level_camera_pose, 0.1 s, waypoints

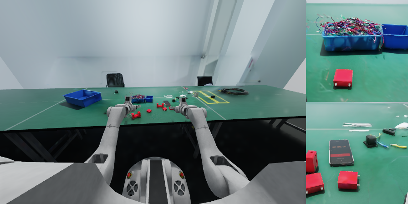R 242 453 754, 0 44 90, 100 0 0, 119. L -197 443 762, 2 43 90, 100 -2 -1, 119. Base. Camera 574, 0 46 89, 100 0 0
R561613438500544590600500500119 L451611440502543590600498499119 B500500500

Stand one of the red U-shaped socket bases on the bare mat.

B514496496
